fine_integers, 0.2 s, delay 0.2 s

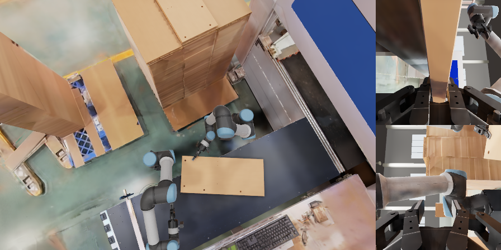R 400 -422 251, -94 34 0, 1 1 -100, 44. L 142 -113 11, 47 -88 0, -1 -1 100, 18. Camera 196 -194 1941, -18 8 -98, 42 91 0
40013,-42169,25149,-13525,-9557,9416,4442,14185,-11250,1105,15430,3750,3872,1759

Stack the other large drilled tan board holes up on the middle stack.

39996,-42146,25146,-13530,-9574,9421,4460,11677,-10662,1172,15414,3566,3661,0
